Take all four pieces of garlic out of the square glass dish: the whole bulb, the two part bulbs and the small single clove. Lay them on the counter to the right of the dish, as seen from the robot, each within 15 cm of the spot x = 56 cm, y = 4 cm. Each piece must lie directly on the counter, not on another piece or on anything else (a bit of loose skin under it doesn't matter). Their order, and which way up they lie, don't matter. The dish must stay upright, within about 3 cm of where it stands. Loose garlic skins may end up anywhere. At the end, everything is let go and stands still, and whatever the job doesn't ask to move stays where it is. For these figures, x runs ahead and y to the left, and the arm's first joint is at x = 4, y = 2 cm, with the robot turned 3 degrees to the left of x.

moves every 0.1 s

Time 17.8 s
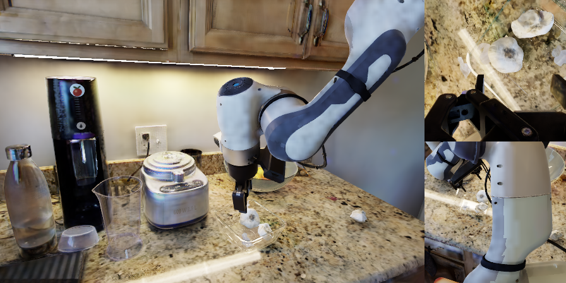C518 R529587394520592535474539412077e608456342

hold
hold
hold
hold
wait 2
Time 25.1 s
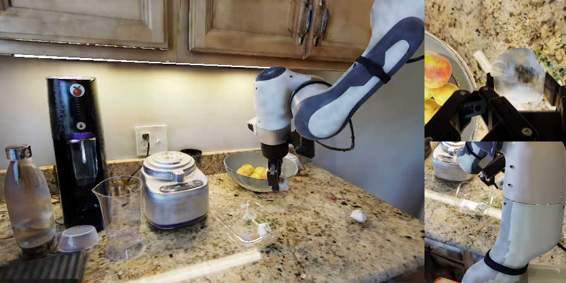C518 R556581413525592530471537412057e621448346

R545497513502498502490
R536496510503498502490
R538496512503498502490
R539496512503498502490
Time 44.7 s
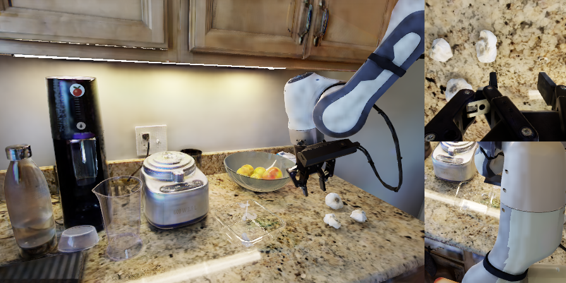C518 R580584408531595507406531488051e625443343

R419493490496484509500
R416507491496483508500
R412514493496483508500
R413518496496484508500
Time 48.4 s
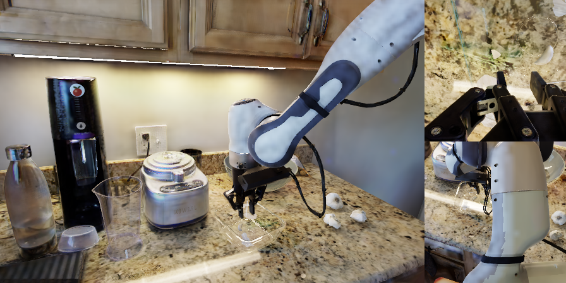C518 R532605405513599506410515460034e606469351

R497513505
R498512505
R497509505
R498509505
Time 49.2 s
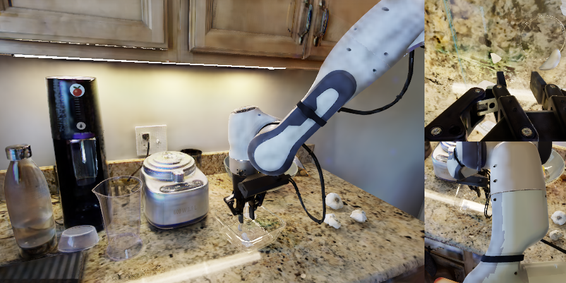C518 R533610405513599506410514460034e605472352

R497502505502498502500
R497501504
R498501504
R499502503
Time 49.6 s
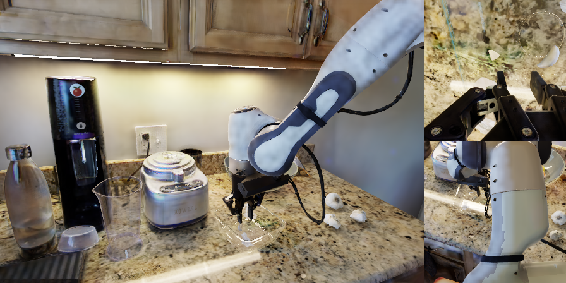C518 R532610406512599507410514459034e604473352

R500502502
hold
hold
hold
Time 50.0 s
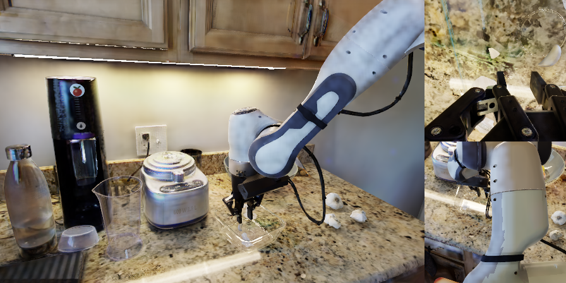C518 R531611406511599508410514458034e604473352

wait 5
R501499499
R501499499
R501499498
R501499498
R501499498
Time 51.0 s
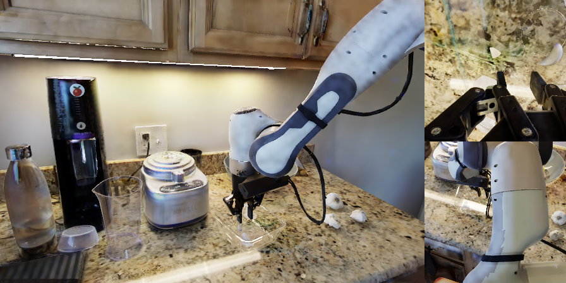C518 R532611406511599508410513458034e605473352

R500499498
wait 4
R500492499
R499485498500501500500
R498480495500508501500
R497477491500515503500
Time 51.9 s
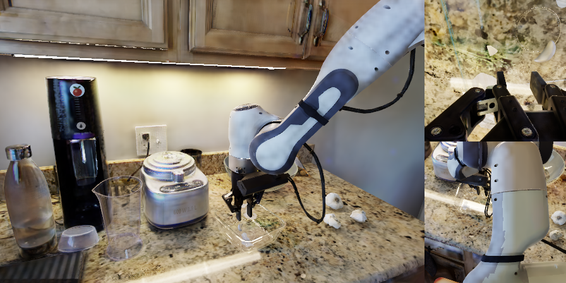C518 R531608406510599508408513462034e605471352

R497480487500521504500
R497484483500523504500
R496489481500524505500
R496492480500525505500
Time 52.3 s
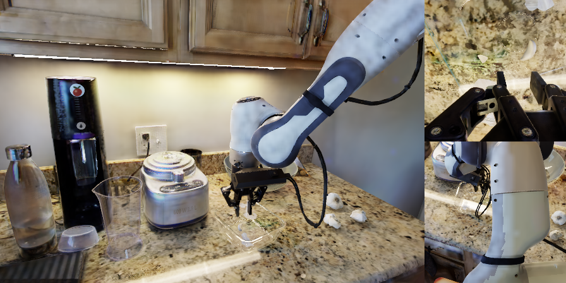C518 R529603403507599507402508483034e606467349

R496495481501525505500
R496496482501525505500
R497501484501525505500
R497506486501525505500
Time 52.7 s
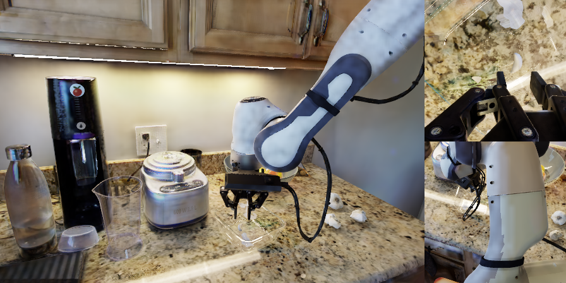C518 R527603398503600507400503507034e605464346

R499511491501520504500
R499513496500513502500
R499513499500508501500
R498513502500506501500
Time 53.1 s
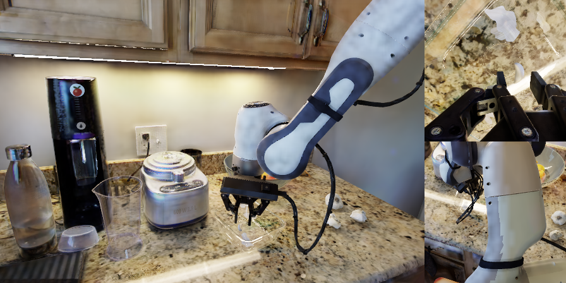C518 R528606396502600507402500520034e604464345

R497514503500505501500
R496515502500503501500
R496515502
R495514502
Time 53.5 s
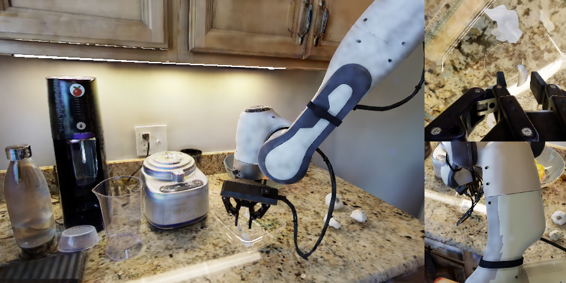C518 R529608396501600507403500522034e603466345

R494511502
R494508502
R493506502
R493505503
R493505503
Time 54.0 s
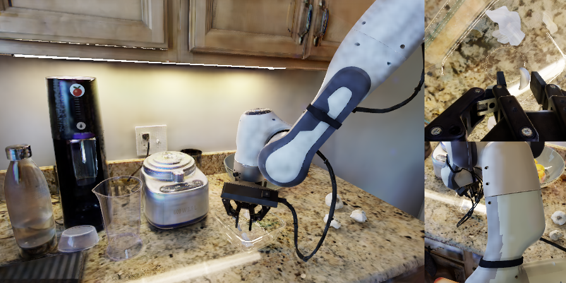C518 R529610396501600507403500523034e603467345

R493505503
R493504503
R494504503
R496503502
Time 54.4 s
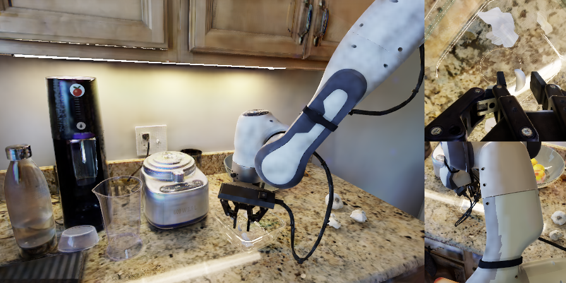C518 R527610396501600507403499524034e602468344

R499502502
hold
hold
R502498500
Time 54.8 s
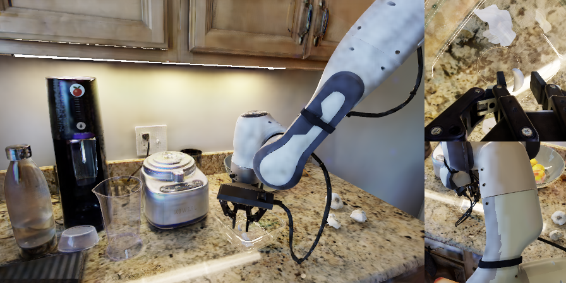C518 R527611396501600508403499524034e601469345

R501498499
R502498499
R502499499
R502499499
R502499499
R502499499
R502499499
R502499499
R502499499
R502499499
R501499499
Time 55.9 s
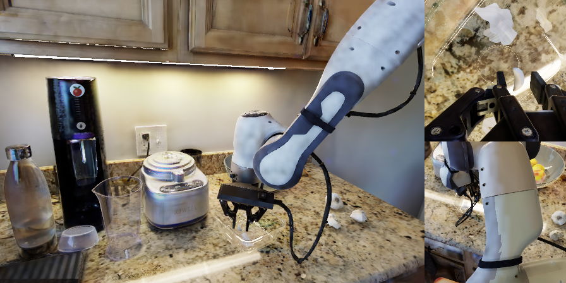C518 R527611397501600507403499523034e601469345

R501498498
R500498498
R500498498
R500498498500500500465
R500499499500500500465
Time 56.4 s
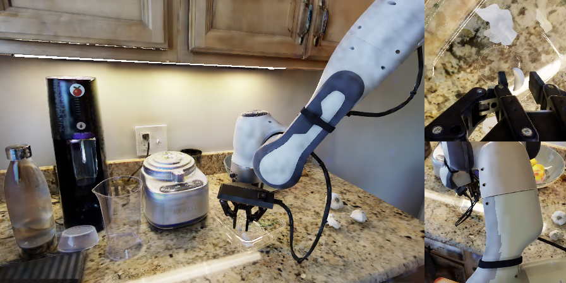C518 R527611396501600507403499523026e601468345

R501499499500500500468
R501500499500500500478
R501500499500500500485
R501500499500500500485
R501500500500500500485
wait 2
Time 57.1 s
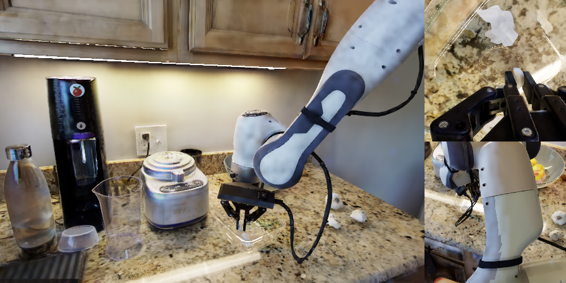C518 R527611396501600507403500523015e601468344

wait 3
R499491500
R499482500
R500461500
R501443499
R509430501
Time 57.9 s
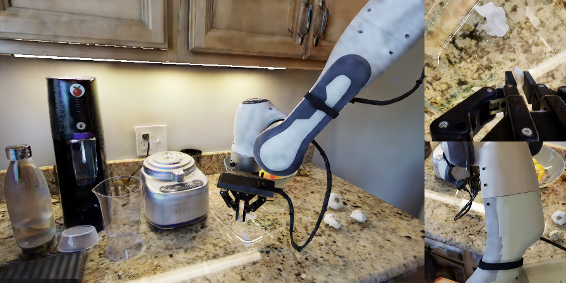C518 R526601397501600508403499523015e604462343

R518423503
R532442507
R542462511
R548481513
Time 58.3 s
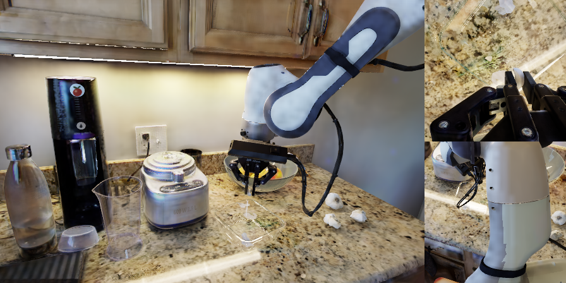C518 R534583401501600508403499523015e613450340

R537494509
R535500510
R533502512
R537503515
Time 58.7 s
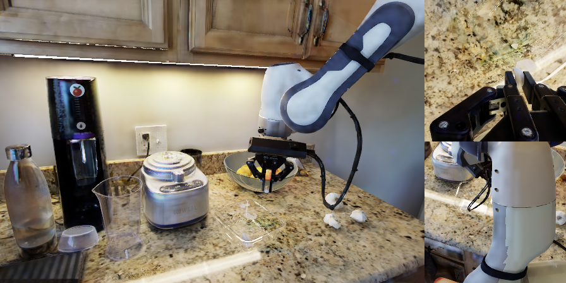C518 R546582404503600506403502523015e618446340

R530502514
R532501516
R533501517
R537501520
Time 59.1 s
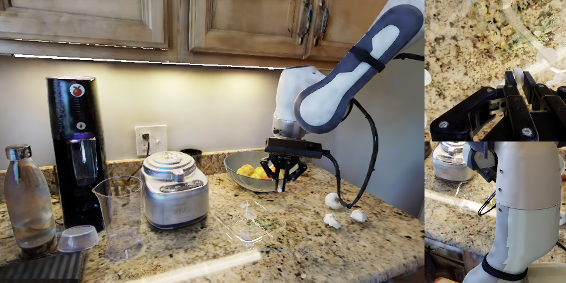C518 R557583408503600506403502523015e622444342

R530501517
R532501518
R533501518
R537501520
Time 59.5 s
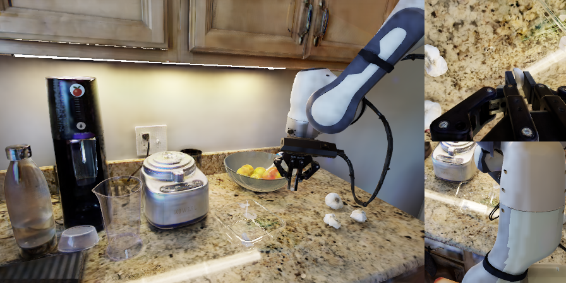C518 R568584412503600505403501523015e626442343

R530500518
R531502519
R532504520
R537506521
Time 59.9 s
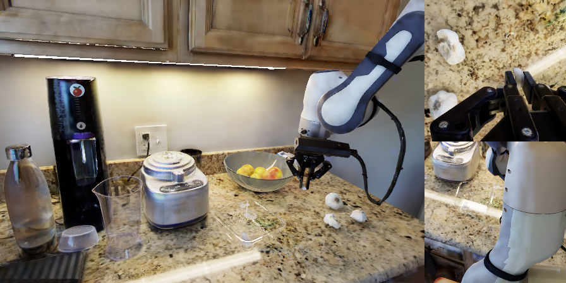C518 R579585417503600505403501523015e630441345

R530505519
R527513518
R524521517
R525530518
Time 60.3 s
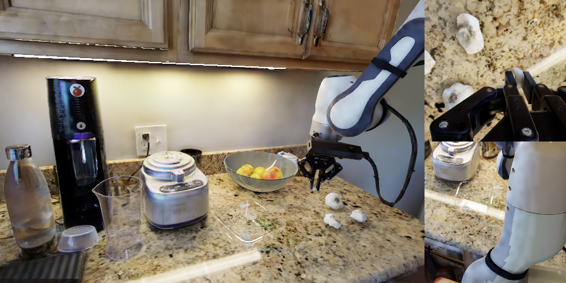C518 R589588420502600505403501523015e633442347

R519528517
R512535516
R505537514
R500538513
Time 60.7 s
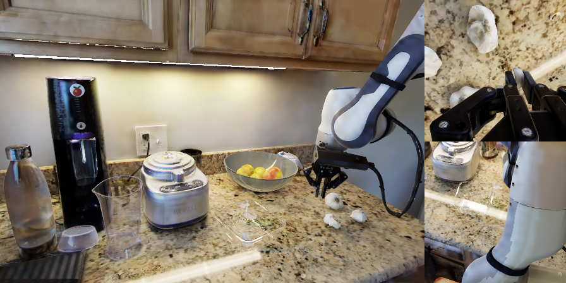C518 R594595422502600505403501523015e633445351

R498537514
R498532516
R497524517
R496520518
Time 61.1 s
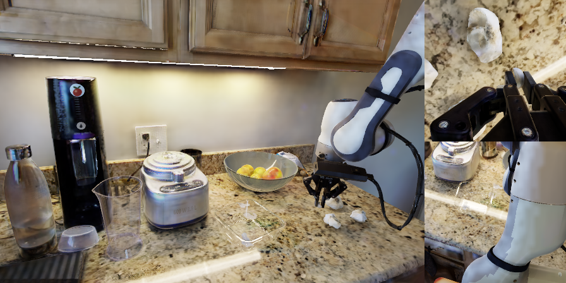C518 R595604421502600505403501523015e630450356

R495518517
R495517517
R496517516
R496517516
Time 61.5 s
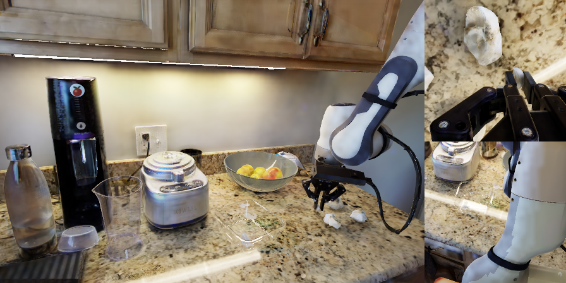C518 R595607421502600505403501523015e630452357

R496517515
R496517515
R496514515
R496511515
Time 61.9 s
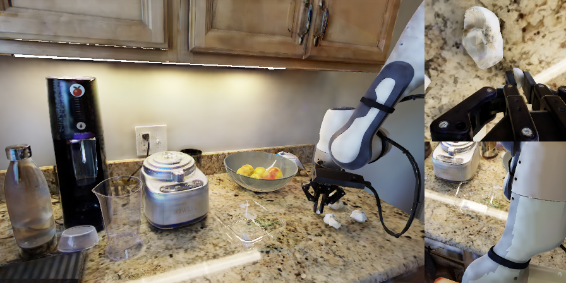C518 R595610421502600505403501523015e629454358

R496509515
R496507515
R496507513
R497505508
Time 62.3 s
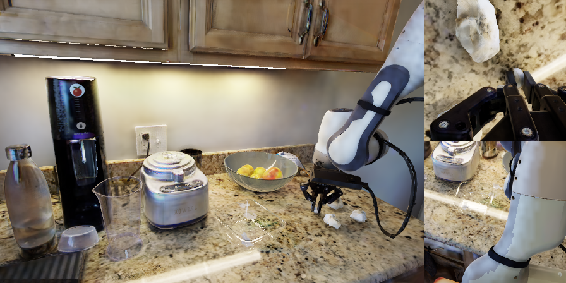C518 R595611424501600507403499523015e628456360

R497503504
R498501501
hold
R500498499
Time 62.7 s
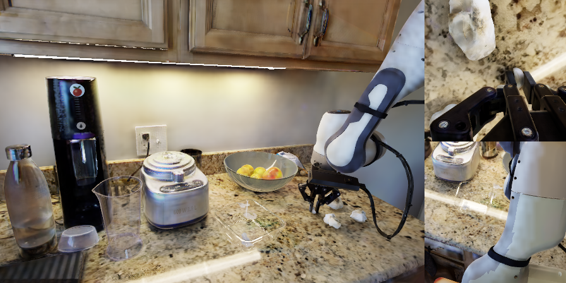C518 R594612425501600507403499523015e627457360

R501498498
R501498499
R501498498
R501498498
R501498498
R501498498
R501498498
R501498498
R501498498
R501498498
R501498498
R501499498
R501499498
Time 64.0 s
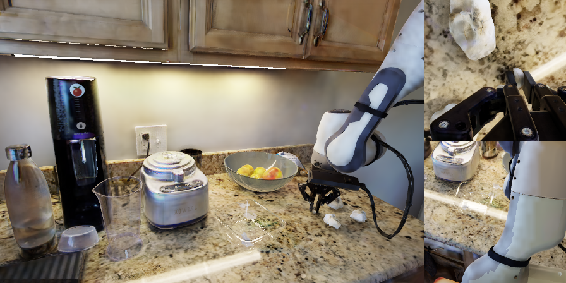C518 R594612425501600507403499523015e627457360

hold
hold
hold
hold
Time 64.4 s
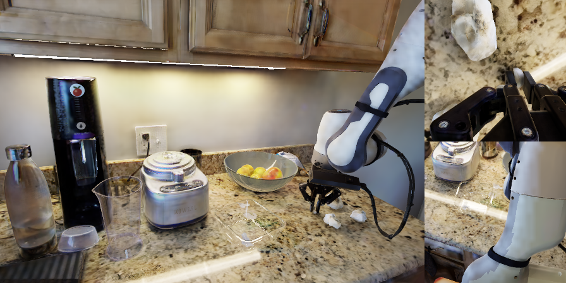C518 R594612425501600507403499523015e627457360

R500500500500501500540
R500500500500501500540
R500493500500501500540
R500486499500500500540
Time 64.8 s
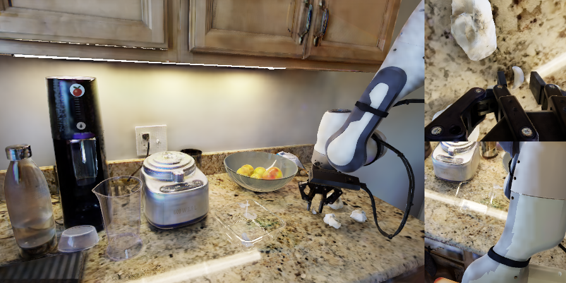C518 R594611425501600507403499523037e628456359

R500467498500500500540
R500450495499500500540
R500435492499500499537
R501425490498500499528
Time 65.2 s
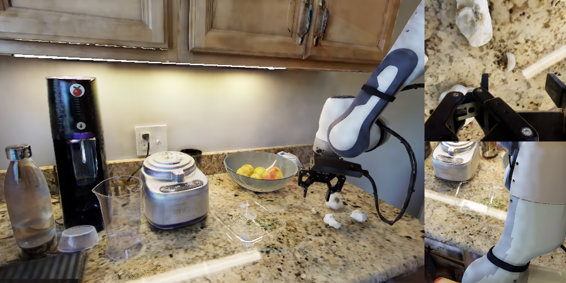C518 R593599426501600508403499524072e631448354

R501428488498500499520
R501434487499500499511
R502452488
R502467490
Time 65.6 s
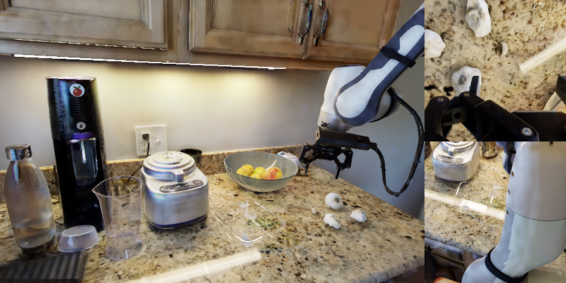C518 R593579424501600508403499524087e636438343

R503484493
R502494495
R501500497
hold
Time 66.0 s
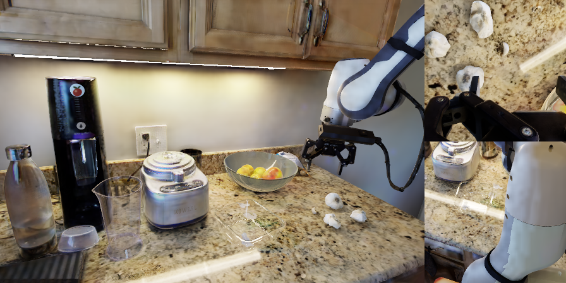C518 R594577423501600508403499524087e638435340

hold
hold
hold
hold
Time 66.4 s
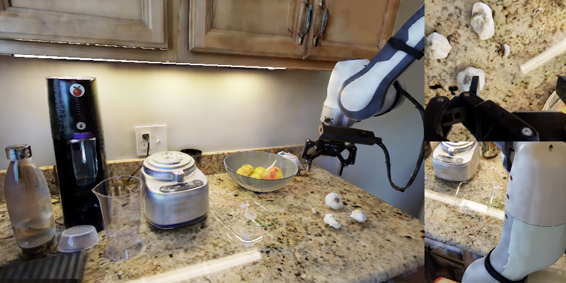C518 R594577422501600508403500524087e638435340

R499499502
R499499503
R499499503
R499499503
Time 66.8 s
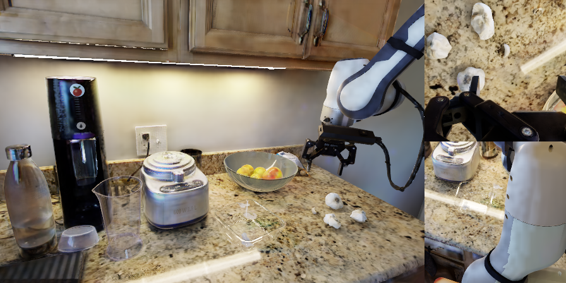C518 R594577422502600507403500524087e638435340

R499500502
hold
hold
hold
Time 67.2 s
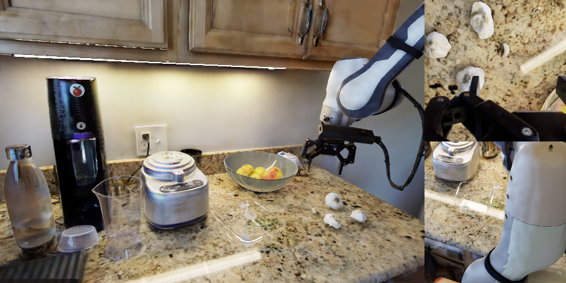C518 R593576422502600507403500524087e638435340

hold
hold
hold
hold
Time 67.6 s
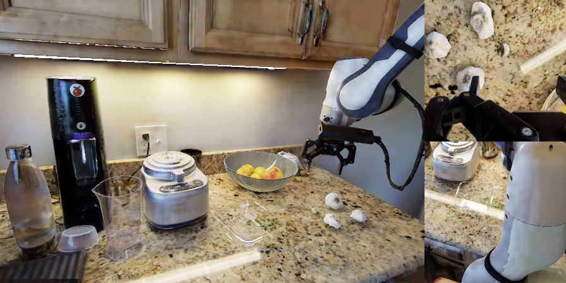C518 R593576422502600507403500524087e638435340

hold
hold
hold
hold
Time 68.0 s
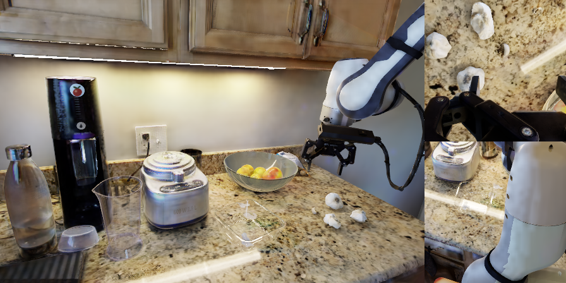C518 R593577422502600507403500524087e638436341

done
